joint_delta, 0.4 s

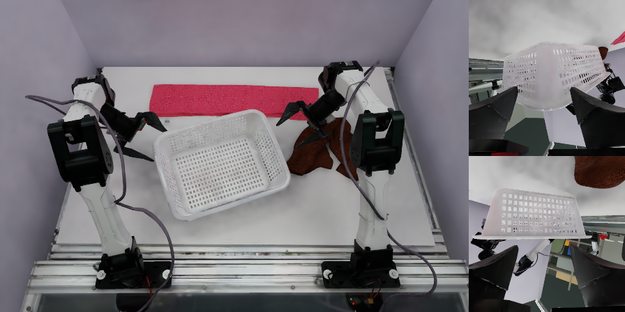R joints 6 136 121 -90 -41 50, 380 -130 134, -27 63 -73, -79 -58 -21, 83. L joints 13 124 102 -88 36 -39, 342 262 134, -15 -64 -76, 87 -45 21, 83. Camera -166 32 953, 50 0 -87, 0 -100 0

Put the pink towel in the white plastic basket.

R468464575524609398463 L504532607534430570463
